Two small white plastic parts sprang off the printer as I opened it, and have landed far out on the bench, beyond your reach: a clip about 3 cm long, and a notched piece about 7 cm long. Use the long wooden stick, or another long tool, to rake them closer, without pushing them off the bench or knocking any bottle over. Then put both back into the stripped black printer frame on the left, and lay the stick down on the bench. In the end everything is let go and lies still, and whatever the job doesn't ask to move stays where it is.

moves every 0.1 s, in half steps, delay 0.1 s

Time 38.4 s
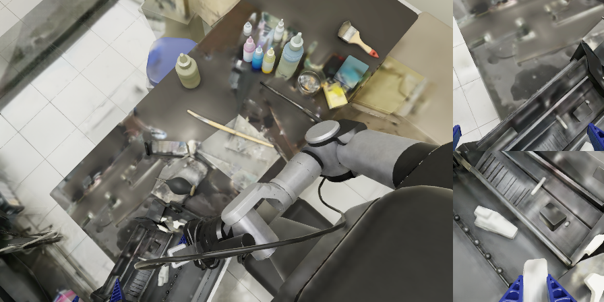C578 R456689215433566467457501590020e553642280 L414663201475574562592500538103e480615117

R457526451502484503490
R476516479501492502490
R494506497e486492504
Re492494507
hold
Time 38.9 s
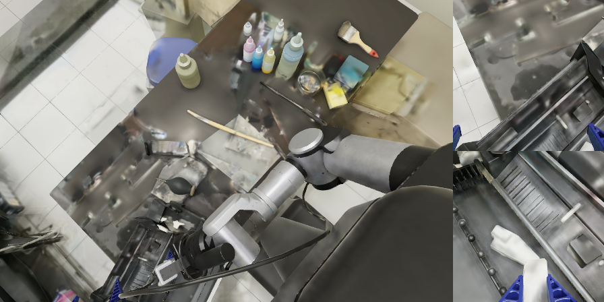C578 R450692209435565462450500587020e545640276 L414663201475574562592500538103e480615117

hold
hold
R498522504
R494544506
R499560505
R499560503
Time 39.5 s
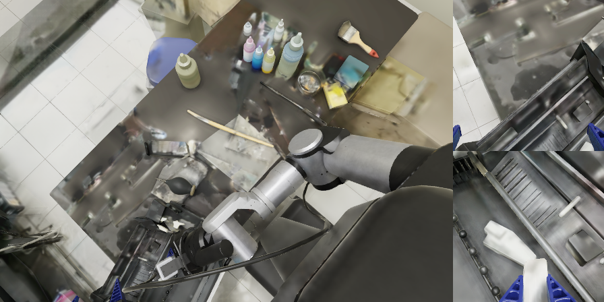C578 R449699209434565462450500587020e545640275 L414663201475574562592500538103e480615117

R501550502
R503538501e491496496
R502520499502500499514e489492502
R498508501503500501514
R499502498501500502511
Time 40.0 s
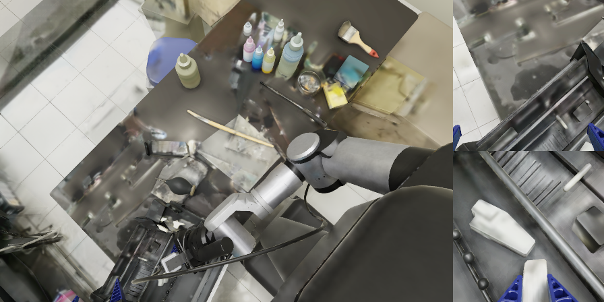C578 R449707210435566463450500587031e544640274 L414663201475574562592500538103e480615117

hold
hold
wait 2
R505476501
R509452504
R515424510
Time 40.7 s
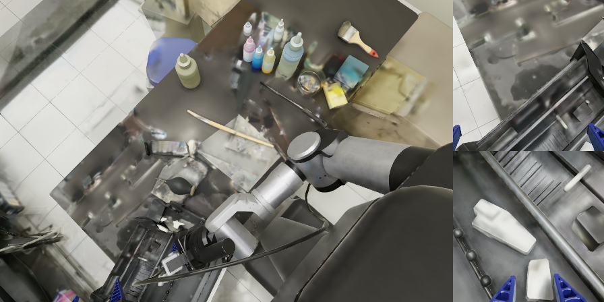C578 R451704210435566463450500587032e545640276 L414663201475574562592500538103e480615117

R520408514
R525400515498500501540
R530398515498500501540
R524414514499498503540e497476541
R518430510499498503537e493476535
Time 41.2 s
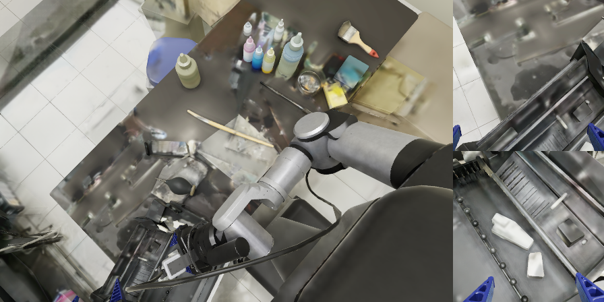C578 R458681214435566463451501587079e547637285 L414663201475574562592500538103e480615117

R510462508501500502525
R503484501501500502509
hold
hold
hold
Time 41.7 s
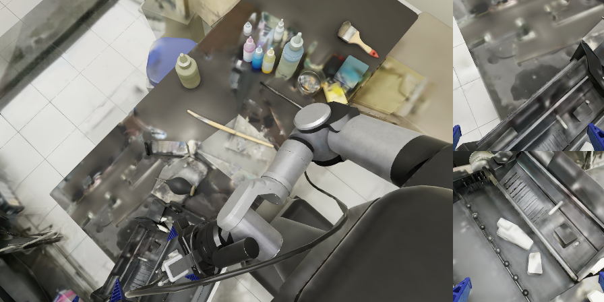C578 R459677215435566463451500587103e546635289 L414663201475574562592500538103e480615117

hold
hold
hold
hold
hold
